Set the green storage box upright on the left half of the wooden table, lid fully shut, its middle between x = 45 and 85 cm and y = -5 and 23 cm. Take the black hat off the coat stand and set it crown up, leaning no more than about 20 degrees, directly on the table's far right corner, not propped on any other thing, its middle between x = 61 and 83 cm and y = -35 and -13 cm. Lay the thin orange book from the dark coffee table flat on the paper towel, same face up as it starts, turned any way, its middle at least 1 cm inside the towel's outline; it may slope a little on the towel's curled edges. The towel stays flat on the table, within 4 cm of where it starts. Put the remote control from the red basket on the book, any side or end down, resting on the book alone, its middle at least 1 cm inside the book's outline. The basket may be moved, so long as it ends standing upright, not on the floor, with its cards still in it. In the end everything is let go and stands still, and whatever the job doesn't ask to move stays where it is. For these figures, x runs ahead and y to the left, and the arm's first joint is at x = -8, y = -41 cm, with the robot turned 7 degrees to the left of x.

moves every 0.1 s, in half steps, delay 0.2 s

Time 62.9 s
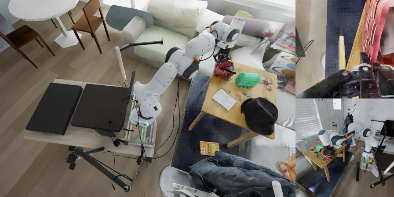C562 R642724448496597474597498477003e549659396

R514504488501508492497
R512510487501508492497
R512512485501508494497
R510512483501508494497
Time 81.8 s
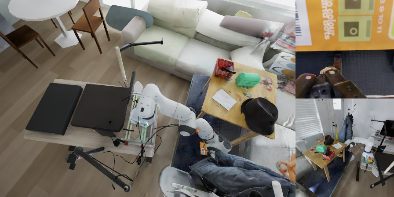C562 R656877288499599484599499488059e569743335

R480502528510508501500
R478502527510508503500
R476502527510508503500
R476502527510508503500
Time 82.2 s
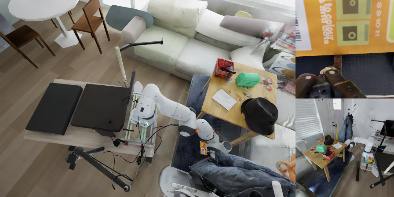C562 R656877289500599487599498485059e569742335

R474502527508508503500
R474502527508508503500
R474502529508510503500
R476502527506510501500
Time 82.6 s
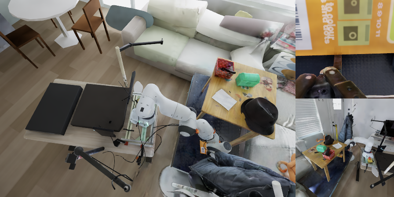C562 R655877291500599490599499483059e570741335

R476502527506512501500
R476502527506512501500
R476502529504514501500
R476502529504514503500
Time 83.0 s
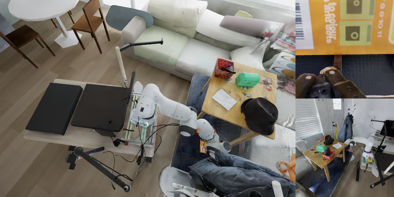C562 R654877292499600492598499481059e570739335

R476502529504514503500
R478502529502512502500
R478500529502512502500
R478500529502512502500
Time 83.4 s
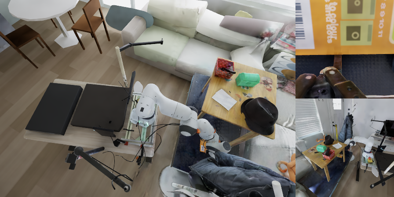C562 R654877294499600493597499477059e571738335

R478500529502512502500
R478500529500512502500
R478500529500512502500
R478498529500512502500e510468501
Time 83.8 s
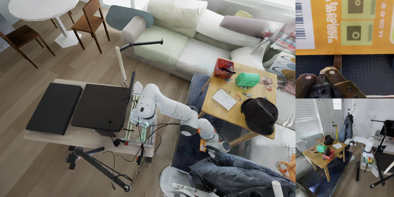C562 R653877295499600494596499474059e571737335

R480498526500510502500e508470501
R481498522500506502500
R482498516
R482498514
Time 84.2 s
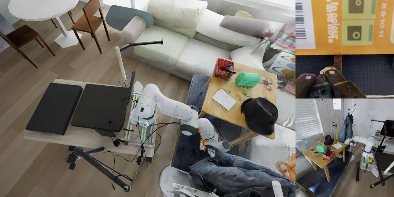C562 R653877297499600495595499470059e572735335

R482498512
R482498512
R483500510
R481500504
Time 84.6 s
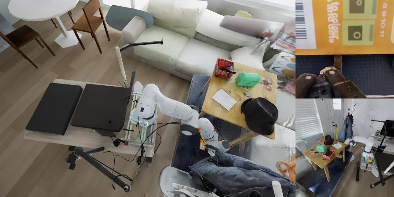C562 R653877298500600495595499470059e572735335

R482500500
R486500496
R492500497
R497502496
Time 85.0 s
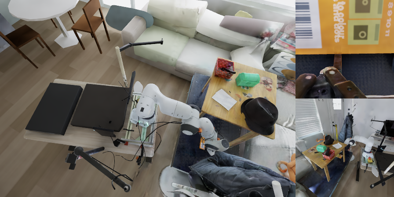C562 R651877299499600494595499469059e573733335

hold
hold
R504502499
R504502499
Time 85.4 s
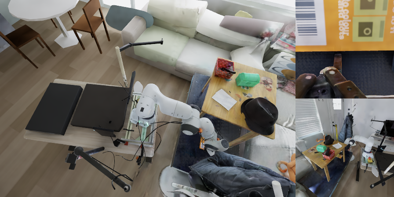C562 R650877299498600494595500469059e573731335

R504502499
R504502499
R504502499
R504502499
R504502499
R503496496
R499490494
R495472489
R492452485
R488440484500500502529
R483432488502500502529
R480446495501498504526
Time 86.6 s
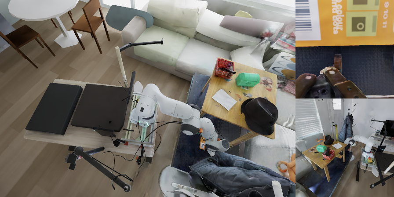C562 R651874297500600494595498468060e573730334

R478464501501498504516
R477482505501498504507
R477492507
R479496505
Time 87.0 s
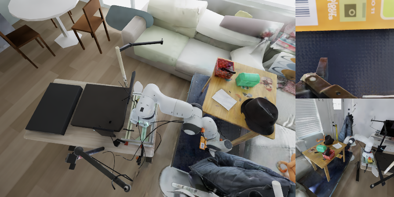C562 R652867295500600494595498467088e574723333

R483494504
R490492503
R494492501
R498494500
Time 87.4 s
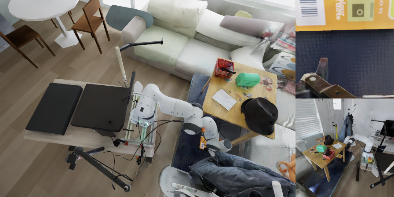C562 R650867296498600494595500467088e574721333

hold
hold
hold
hold
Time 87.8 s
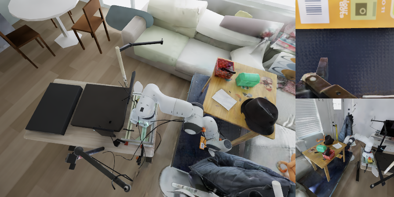C562 R649866296498600494595500468088e574720333

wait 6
Re500504500
R502504502500496500500e500504500
R503504504502492500500e500504500
R503506508502488500500e500506500
R504508513504484501500e498508500
R506510517504478499500e498508498
R507512521506474499500e498510498
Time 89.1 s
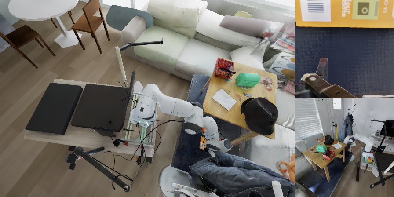C562 R649866296498600494596501473088e574720333

R509512523508470499500e497512496
R509512525508466499500e497512496
R510512528510462499500e497514494
R510512530512458498500e495516491
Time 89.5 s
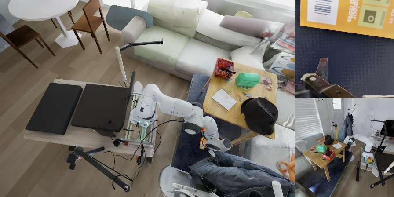C562 R649867299498600496599502486088e574720334

R512514530512456498500e493518489
R514514530514454498500e494520487
R514514530515452496500e492522487
R516514530515448496500e492522487
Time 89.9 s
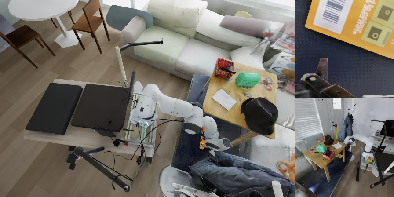C562 R650869303498600499600502509088e574721334

R516514532515446496500e492522487
R516514532515442494500e492524487
R516512534515440494500e492524487
R516512534515438494500e492524487
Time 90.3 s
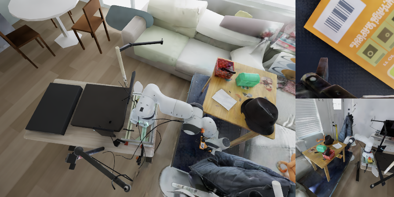C562 R651870308499600503593500537088e574722333

R518510535515438492500e492524487
R518510533515436492500e492526487
R518508533515434490500e490526487
R518508533515434490500e490526487
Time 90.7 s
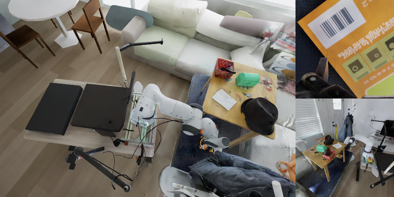C562 R652872314500600508576494565088e573724333

R518506533516434488500e490526487
R520504533516434488500e490526487
R520504533516432486500e489526489
R520502531514432486500e489526489
